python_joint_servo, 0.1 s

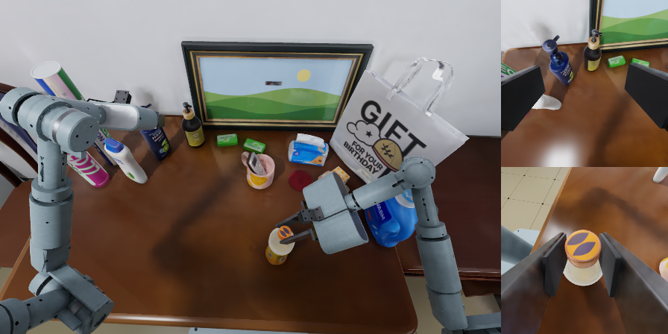R joints 147 -79 -103 -96 66 109 -63, 446 -88 206, -13 69 -71, 98 18 -1, 33. L joints -141 -97 121 -123 13 108 -20, 695 275 336, 66 -5 -75, -8 -100 0, 88. Base. Head 0 57. Camera 262 0 785, 54 0 -84, 1 -100 1
right.servo_j([2.568, -1.382, -1.791, -1.679, 1.147, 1.896, -1.102])
right.gripper.move(0.033)
left.servo_j([-2.469, -1.689, 2.117, -2.140, 0.231, 1.882, -0.354])
left.gripper.move(0.088)
base.move(0.000, 0.000, 0.000)
head.move(0.000, 1.000)

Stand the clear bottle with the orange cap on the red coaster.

right.servo_j([2.596, -1.413, -1.755, -1.706, 1.139, 1.961, -1.062])
right.gripper.move(0.027)
head.move(0.000, 0.997)
